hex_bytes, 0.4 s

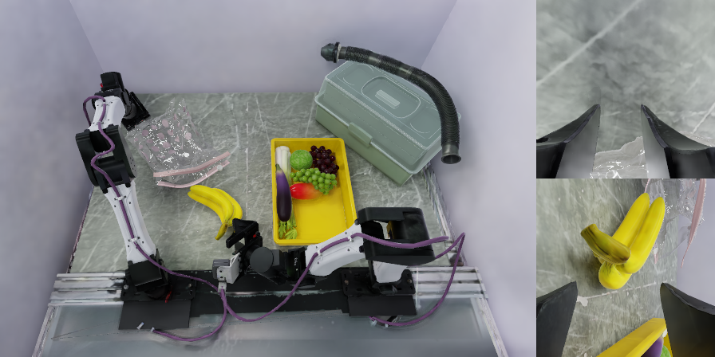R -76 849 322, -77 34 53, -4 -87 50, 79. L -429 890 750, -9 84 54, 81 -26 53, 40. Camera 942, 1 86 51, 100 -1 0

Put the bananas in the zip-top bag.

8387858F170577CABE18E8008008008008008008BE
